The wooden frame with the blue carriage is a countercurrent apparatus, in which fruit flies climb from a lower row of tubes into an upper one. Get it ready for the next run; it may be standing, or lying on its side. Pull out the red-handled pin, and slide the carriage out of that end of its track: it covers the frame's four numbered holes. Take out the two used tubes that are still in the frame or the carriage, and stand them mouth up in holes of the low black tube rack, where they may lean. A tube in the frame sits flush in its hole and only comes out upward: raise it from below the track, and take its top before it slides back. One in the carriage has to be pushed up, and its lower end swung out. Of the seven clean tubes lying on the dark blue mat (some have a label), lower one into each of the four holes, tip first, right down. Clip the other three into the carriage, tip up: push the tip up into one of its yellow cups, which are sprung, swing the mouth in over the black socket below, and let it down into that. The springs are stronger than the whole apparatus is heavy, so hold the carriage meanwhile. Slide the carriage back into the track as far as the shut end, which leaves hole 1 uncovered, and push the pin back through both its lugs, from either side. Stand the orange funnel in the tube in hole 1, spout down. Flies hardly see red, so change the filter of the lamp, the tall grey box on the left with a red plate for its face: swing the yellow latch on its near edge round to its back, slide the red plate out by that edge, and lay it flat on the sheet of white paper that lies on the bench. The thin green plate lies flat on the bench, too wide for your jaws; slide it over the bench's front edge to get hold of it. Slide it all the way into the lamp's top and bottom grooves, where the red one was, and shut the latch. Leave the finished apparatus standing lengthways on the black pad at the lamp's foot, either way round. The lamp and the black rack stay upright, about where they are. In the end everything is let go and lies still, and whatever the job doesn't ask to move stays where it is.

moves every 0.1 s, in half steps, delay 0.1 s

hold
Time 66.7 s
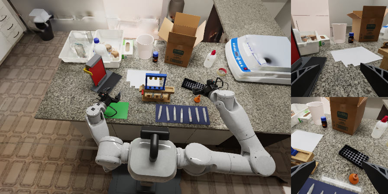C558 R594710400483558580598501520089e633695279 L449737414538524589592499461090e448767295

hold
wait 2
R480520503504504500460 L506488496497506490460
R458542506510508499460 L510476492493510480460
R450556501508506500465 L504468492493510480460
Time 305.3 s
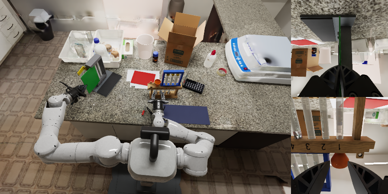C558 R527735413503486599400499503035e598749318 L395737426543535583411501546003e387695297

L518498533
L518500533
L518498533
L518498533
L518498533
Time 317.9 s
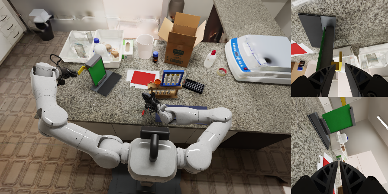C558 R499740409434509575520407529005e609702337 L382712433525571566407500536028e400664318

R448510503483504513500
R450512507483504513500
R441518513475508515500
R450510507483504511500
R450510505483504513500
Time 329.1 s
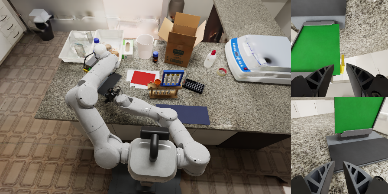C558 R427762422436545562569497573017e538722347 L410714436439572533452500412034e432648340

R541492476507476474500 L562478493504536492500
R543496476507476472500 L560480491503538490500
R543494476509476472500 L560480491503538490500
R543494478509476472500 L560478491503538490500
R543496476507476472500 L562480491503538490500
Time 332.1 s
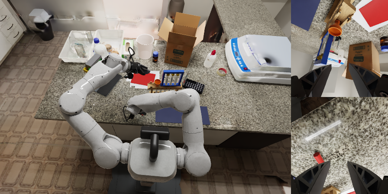C558 R491762384502593536413483547034e550655341 L511697426577554533450519585045e418656337

R525510483503486482500e496498498 L546506498508522498500
R527510483505486482500e496500498 L544508498506522498500
R533512476505480478500 L562502497514530497500
R527510481503486484500 L548508498508520500500
R510502494500496494500 L542508498506518498500
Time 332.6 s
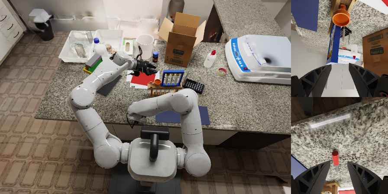C558 R498764380512590542405498532034e547653339 L525697426585550520472511595045e427658345

L546502498510524496500
Re511510511 L548506496508524498500
Re513512513 L528506499504512500500
L524504499504510500500
L524500499506512498500
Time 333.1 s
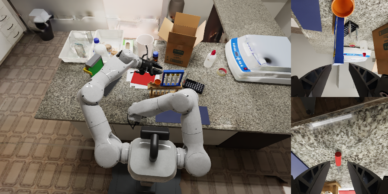C558 R499764379513590541405499531034e548654340 L534697426588547509487505599045e435660351

L526504499504512498500
L520504497504510500500
L516502497504508500500
Re513512511 L514500497502506500500
Re513512511 L514502497502506500500
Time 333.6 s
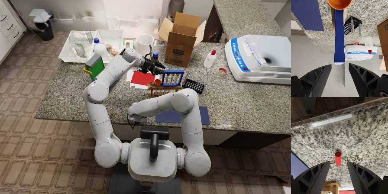C558 R499764380513590542405500531034e548654340 L538697426589546504495501600045e441662354

L514502497504508498500
L514502497502508498500
L510502497
L506502498
hold
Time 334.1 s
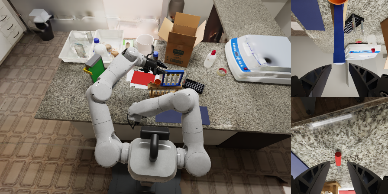C558 R499764379513590541405499531034e549655341 L541698426589545500499500600045e444664356

hold
hold
hold
R504520508500496500500 L520510499
R507538514500494500500 L540520498
R511540513 L546524498
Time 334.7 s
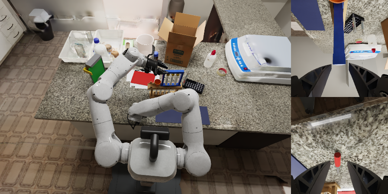C558 R499767381512590542404499530034e549657342 L544699426589545500500500600045e445664356

R507532512 L542520498
R503522510 L524510501
R502516506 L508504500
R500508502e506514510 L500500502500498500460
Re506512508 L500500502500498500460
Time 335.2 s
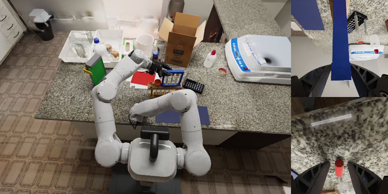C558 R500773383512590542404499529034e549661344 L550702425589545500500500600037e450666358

L498498500500500500471
L498496502500500500481
L498498502500500500481
L500500500500500500481
R500502500500500500467
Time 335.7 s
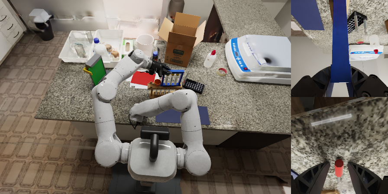C558 R500773383512590542404499529034e549662345 L550702425589545500500500600020e449666358

R500502500500500500467
R500502498500498500481
R500502498500498500488
R500502498500500500488
R500502498500500500488
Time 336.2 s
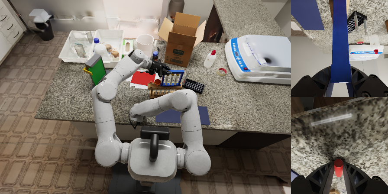C558 R501773383512590542404499529013e550661345 L550702425589545500500500600020e450666358

L502502500
L504504500
R500474500 L504510500500500502490
R502444500500498502490 L502514498
R504434510505496514490e559466485 L500518498498500504490
R511442511505496522490e577472488 L498522498
R519454511505494528490 L498520498
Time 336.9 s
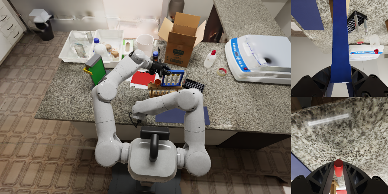C558 R501764384506590543404493527013e558657343 L551702425589545500500500600020e450666358

R519458515510492534490 L498520498
R527462515508492536490 L498520498
R529464517508492538490 L498520498
R529464517508494538490 L498520498
R527466515508494536490 L498520498
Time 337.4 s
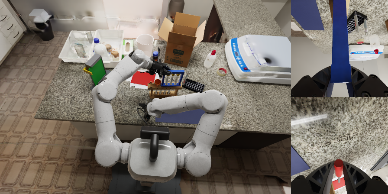C558 R505754387473583549409461517013e584656337 L551702425589545500500500600020e450666358

R527464517508492538490 L498520498
R529464517508492538490 L498520498
R531464518508494538490 L498520498
R527464517508494536490 L498520498
R519482511503498520490 L498520498
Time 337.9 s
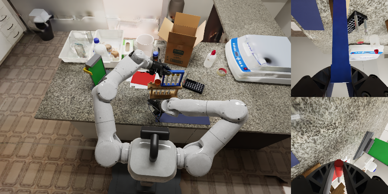C558 R510744391443565550427432505013e608663327 L551702425589545500500500600020e450666358

R517484511503498518490 L498520498
R513476513505494522490 L498520498
R521482517505498520490 L498520498
R513488519503500512490 L498520498
R507496518 L498520498
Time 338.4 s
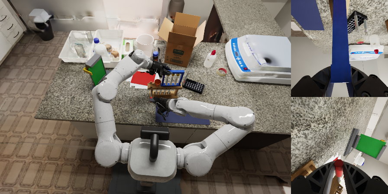C558 R514740394430552550441420500013e616670321 L551702425589545500500500600020e450666358

R503494518 L498520498
R501496514502500502490 L498520498
R501496514 L498520498
R501496514 L498520498
R501494514502498502490 L498520498
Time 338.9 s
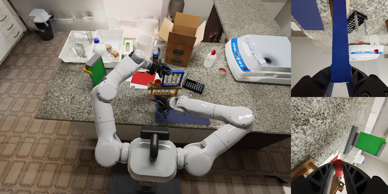C558 R515740397430550550442418501013e616671322 L551702425589545500500500600020e450666358

R500494508 L498520498
R502498504 L498520498
L498520498
L498520498
R500496502 L498520498
R500496502 L498520498
L498520498
L498520498
R500498508 L498520498
R501498514500502500490 L498520498
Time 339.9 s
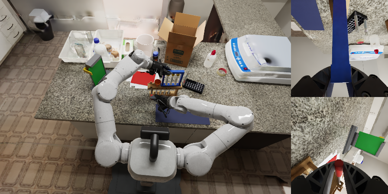C558 R515739399429549550443418500013e616671322 L551702425589545500500500600020e450666358

R499500514 L498520498
R499502514 L498520498
R499502510 L498520498
R499502512 L498520498
R499502514 L498520498
